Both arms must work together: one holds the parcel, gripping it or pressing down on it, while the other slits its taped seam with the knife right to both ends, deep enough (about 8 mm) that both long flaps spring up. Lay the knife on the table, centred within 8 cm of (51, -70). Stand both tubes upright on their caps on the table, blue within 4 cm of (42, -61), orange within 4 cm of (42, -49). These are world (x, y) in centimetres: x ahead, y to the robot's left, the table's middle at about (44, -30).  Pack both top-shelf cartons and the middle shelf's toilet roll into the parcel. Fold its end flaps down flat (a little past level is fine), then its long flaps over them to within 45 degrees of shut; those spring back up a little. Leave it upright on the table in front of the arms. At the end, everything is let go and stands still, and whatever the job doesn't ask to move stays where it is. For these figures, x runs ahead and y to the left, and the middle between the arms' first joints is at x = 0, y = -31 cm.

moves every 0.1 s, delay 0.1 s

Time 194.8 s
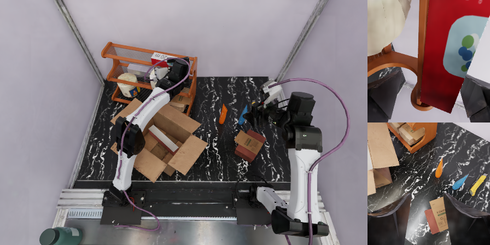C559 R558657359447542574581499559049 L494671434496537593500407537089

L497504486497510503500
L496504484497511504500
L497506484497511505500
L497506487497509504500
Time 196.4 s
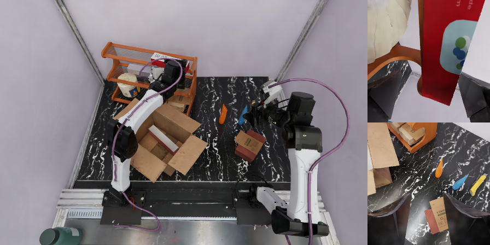C559 R558657359447542574581499559049 L492670430507537593507407537089

L500498498
L500491498
L500484498
L501478498
L500477495501500499500
L500475493504499497500
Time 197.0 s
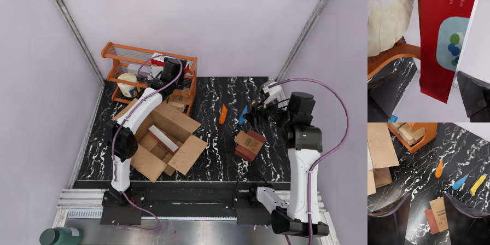C559 R558657359447542574581499559049 L491669427507543590511410543089

L498472487509502494500
L495468479513506492500
L496469483513505492500
L494466487516507491500
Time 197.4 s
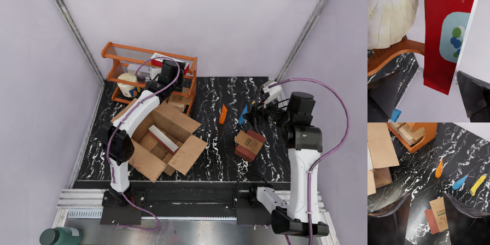C559 R558657359447542574581499559049 L490669422511543590512410542089

L495466496518508490500
L494465499519508489500
L491465502518507490474
L492465506518505491474
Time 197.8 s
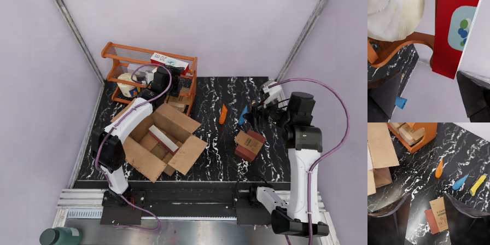C559 R558657359447542574581499559049 L488670417521538590513408536086

L491467508517504491481
L489473508514503493500
L488473509514502493500
L486472510514501493500
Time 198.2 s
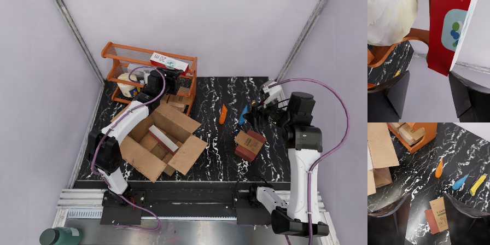C559 R558657359447542574581499559049 L487670416529532590512405530064

L487466510516500491500
L495450510519500489500
L499441510520500489500
L501437510520499489500
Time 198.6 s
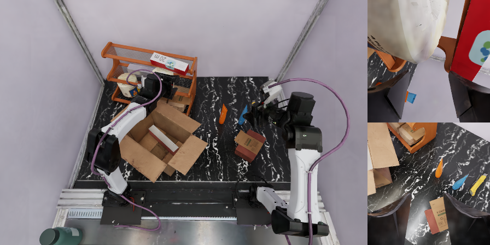C559 R558657359447542574581499559049 L482678416530537588514407534064

L500438510520498489500
L499438510520498489500
L499438510520498489500
L498441510519498490500
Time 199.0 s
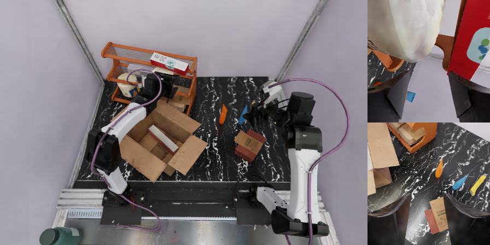C559 R558657359447542574581499559049 L483676417531534589514406531064

L499445508517498491500
L500451506515498492500
L501460505512499493500
L501471504509499494500
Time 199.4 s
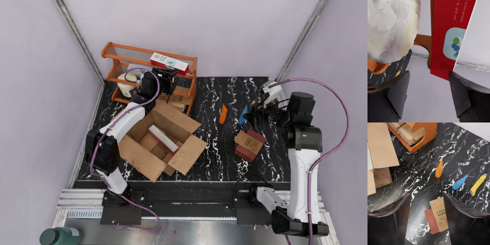C559 R558657359447542574581499559049 L482668418531525591509403523064

L501484503506499496500
L501494503503499498500
hold
L501504501
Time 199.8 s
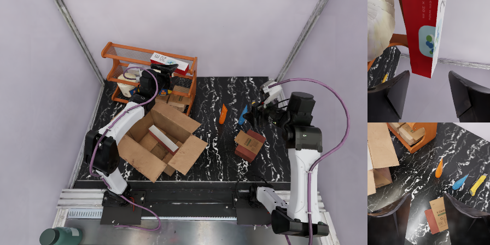C559 R558657359447542574581499559049 L483661419532517593504401516064

L500506501
L500506501
L500506501
L501506501
L501506500
L501506500
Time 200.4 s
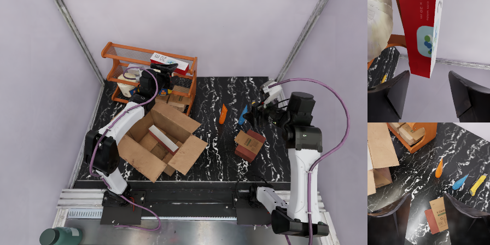C559 R558657359447542574581499559049 L482661419532516594504401516064

L501506500
L501506500
L501506500
L500506500
L501507503498503502500
L501509505497506502500
L504510510497506502500
L506508514498506502500
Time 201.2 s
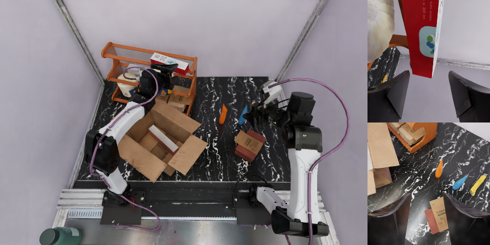C559 R558657359447542574581499559049 L483662419532517593504402517064

L508506516499505501500
L509504514500505501500
L507502512500504501500
L504501508500503501500
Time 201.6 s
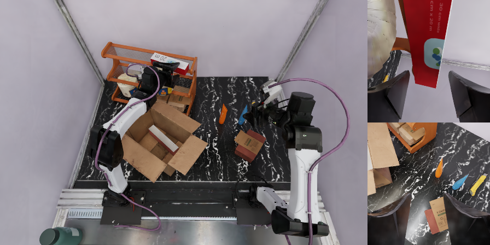C559 R558657359447542574581499559049 L484664424534519592505402518064

L503500507501503501500
L503500507
L504501509
L504501510
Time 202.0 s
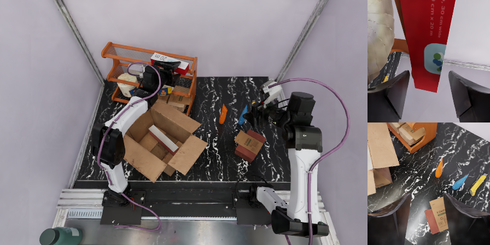C559 R558657359447542574581499559049 L485665426535519592505402518064

L504500509
L502499506
L501498503
hold
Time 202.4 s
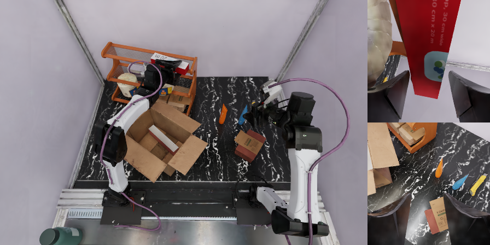C559 R558657359447542574581499559049 L486665428535518592505402518064

hold
hold
hold
L501502501
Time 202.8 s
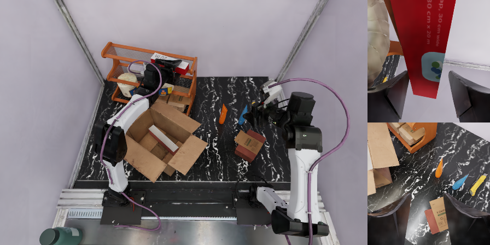C559 R558657359447542574581499559049 L486664429536518592505402517064

L501503500
L501502500
hold
hold
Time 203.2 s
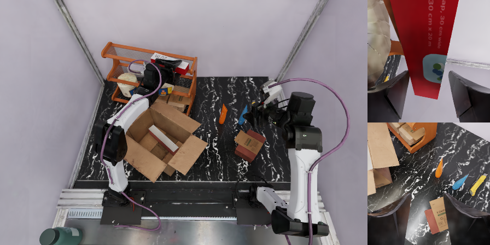C559 R558657359447542574581499559049 L486665429537519591506402517064

hold
L500498500500499500460
L500497500500499500460
L500496500500499500460
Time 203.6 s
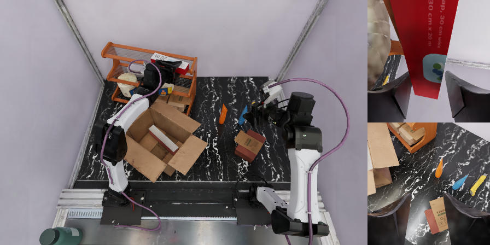C559 R558657359447542574581499559049 L486665429537519591507402518048

L500492501501499499460
L500490501501499499460
L500489500502499499460
L499481498
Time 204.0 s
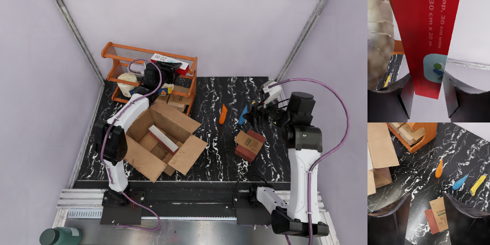C559 R558657359447542574581499559049 L486666429537521591507402520043

L499471496
L495469482
L491466468504499499490
L491467469505499498490
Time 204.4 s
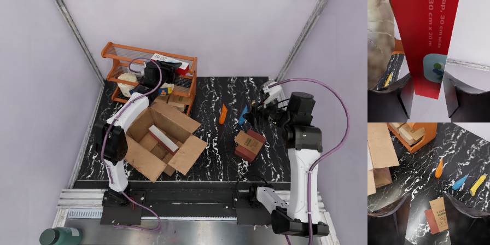C559 R558657359447542574581499559049 L486666429537524590508403522044

L488468456503499499490
L486469450502499499490
L487471451502499498460
L488490450495499501464
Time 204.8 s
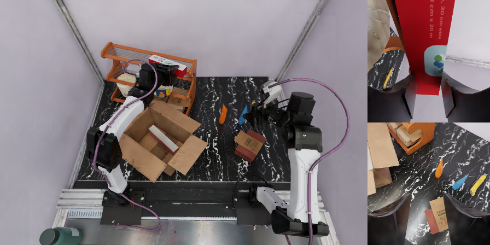C559 R558657359447542574581499559049 L483660419537524590509403522036

L490505453489498503464
L493516458486498504464
L492521455483498506490
L490520452482497506490
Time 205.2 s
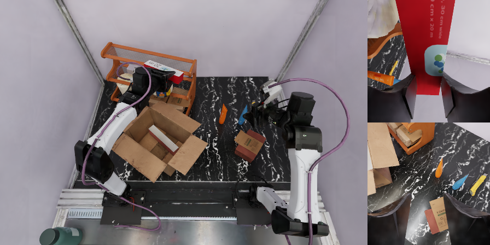C559 R558657359447542574581499559049 L480659407536532587512405530036

L489518455483497506490
L488518452482497506490
L487518451482497507490
L488515456483497506490
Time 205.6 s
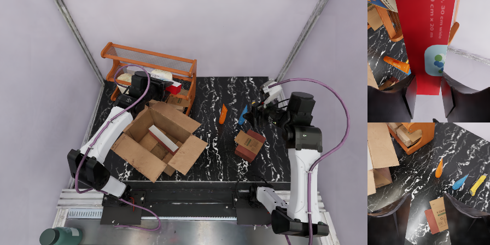C559 R558657359447542574581499559049 L477665395533550580519413546036

L487512454484497507490
L486508453484497507490
L487503456487497507490
L486503454487497508490
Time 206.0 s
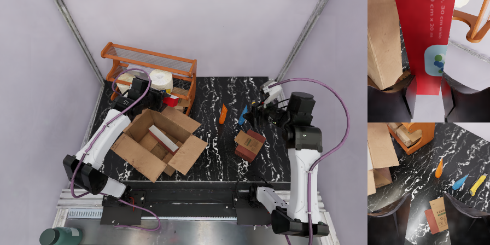C559 R558657359447542574581499559049 L474672383528567569526426562036

L485505452486497509490
L485506456487497509490
L484508454486498510490
L483510452486498511490
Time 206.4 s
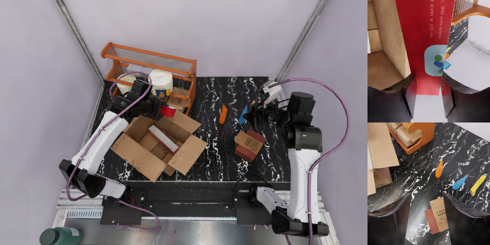C559 R558657359447542574581499559049 L471674371523578558532438572036

L484509456487498510490
L483510453487499511490
L482509456487499512490
L482509457488499512490
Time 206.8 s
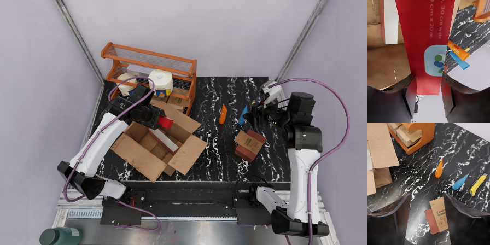C559 R558657359447542574581499559049 L469678359516588545538453579036

L484505468492498509490
L485505472494498509490
L486504476495498508490
L487504476495499508490
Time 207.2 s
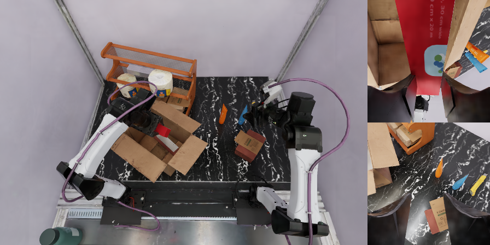C559 R558657359447542574581499559049 L466680351511593535543464583036

L487503478496499508490
L487502481497499507490
L488502483498499507490
L489501484498498506490
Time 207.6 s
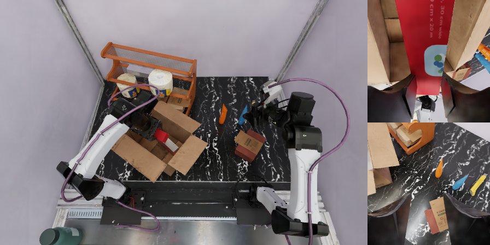C559 R558657359447542574581499559049 L465682346507595530546471584036

L489501484498498506490
L489502484498498506490
L489501487499498506490
L490500490500498505490
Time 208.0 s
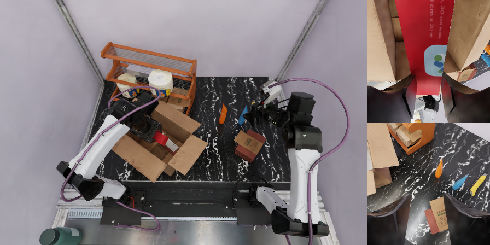C559 R558657359447542574581499559049 L465683344505596526548474584036

L490499492501498504490
L491499493501498504490
L491499493501498504490
L491499493501498504490
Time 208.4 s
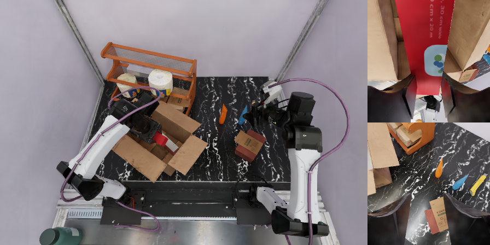C559 R558657359447542574581499559049 L464683343504597526548475584036

L492499494501498503490
L494500496501498503490
L496502498
L499504500
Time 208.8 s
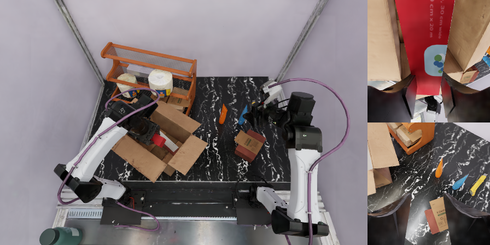C559 R558657359447542574581499559049 L462682341501596528547475584036

L500504501
L501504501
L501503500
L501503500
L501503500
L501503500
L501503500
L501503500
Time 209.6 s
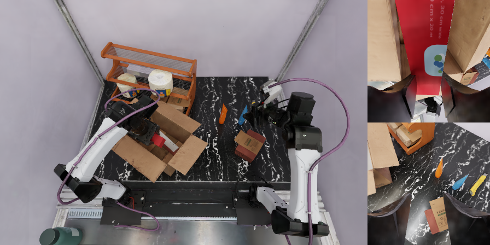C559 R558657359447542574581499559049 L462682341500596528547475585036

L501502500
hold
hold
hold
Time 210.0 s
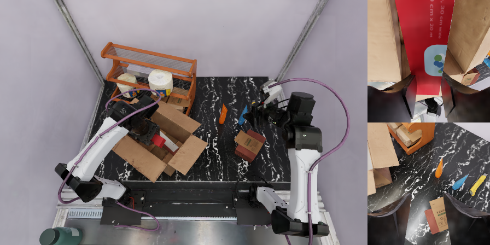C559 R558657359447542574581499559049 L462682341500596527547476585036

hold
L500515501497500502490
L500530501493499505490
L500542503491498507490
L502544506491498507490
L503542508492497507490
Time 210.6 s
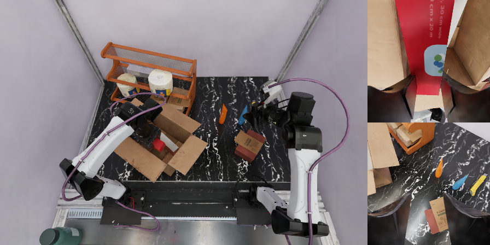C559 R558657359447542574581499559049 L461692340493598518548487587036

L503541508493497507490
L503538510495497505490
L503537512496498504490
L504534513498498501490
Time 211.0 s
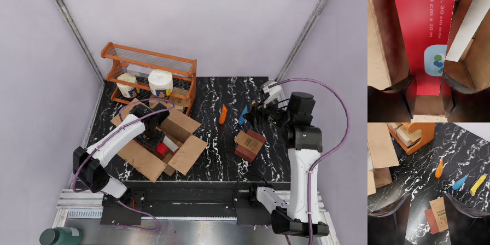C559 R558657359447542574581499559049 L462706342486599508547500588036

L505533514499498500490
L505534512500497497490
L505534510501496495490
L504531506501500491490
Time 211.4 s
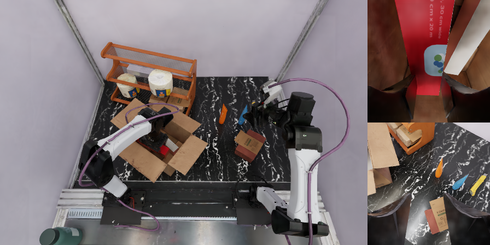C559 R558657359447542574581499559049 L464717344484599506547502588036

L505528505501504487490
L506523504501507485490
L507517504502509485490
L508507505503508487490
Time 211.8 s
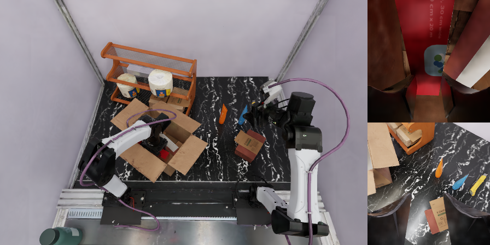C559 R558657359447542574581499559049 L463730343491600504549501587036

L508503506503506490490
L506502505503504492490
L504503504502502494490
L502505502501501495490
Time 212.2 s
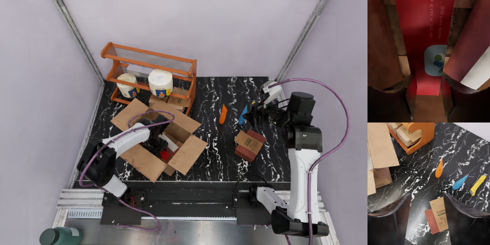C559 R558657359447542574581499559049 L464732343496600506553497585036

L502502503501501496490
L501503503501501496490
L501504503500500496490
L501505503500500496490
